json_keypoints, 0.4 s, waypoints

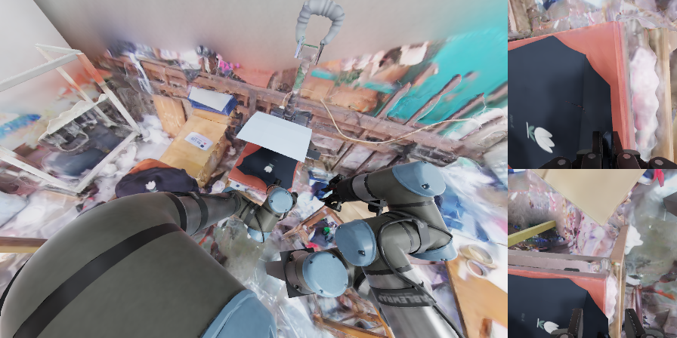R 248 -343 224, 28 10 -96, -86 46 -21, 40. L 365 -178 61, 49 -17 -85, -70 50 -50, 10. Camera 53 5 747, 55 -12 -83, -12 -99 7
{"right": {"points": [214.5, -354.7, 338.8, 273.8, -356.9, 230.3, 222.2, -329.5, 218.0]}, "left": {"points": [305.2, -157.8, 163.7, 354.1, -170.3, 53.8, 375.0, -185.4, 68.8]}}

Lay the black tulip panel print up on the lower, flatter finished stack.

{"right": {"points": [214.6, -354.6, 338.7, 274.0, -356.9, 230.2, 222.3, -329.4, 217.8]}, "left": {"points": [325.2, -173.7, 218.3, 364.5, -178.7, 104.5, 379.5, -189.6, 111.9]}}
